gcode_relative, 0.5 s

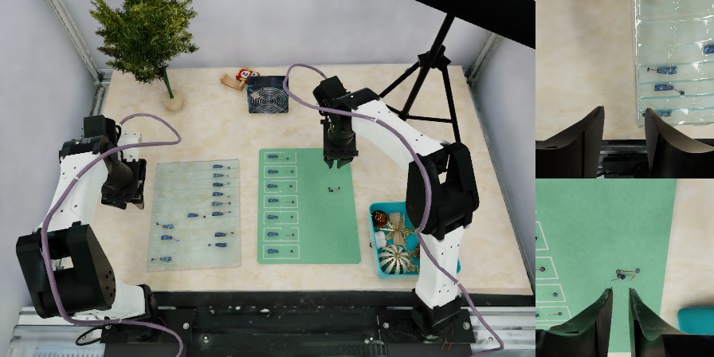R 376 -128 87, 27 -1 -96, -3 -100 0, 14. L 258 352 112, 24 -1 -97, -1 -100 1, 40. Camera -155 16 959, 49 2 -87, 0 -100 -2

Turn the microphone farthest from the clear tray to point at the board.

T1 G91 G1 X-9.2 Y-12.9 Z6.3 A-0.5 B0.6 C7.4 S13.9
T2 G91 G1 X0.0 Y0.0 Z0.0 A0.0 B0.0 C0.0 S39.1
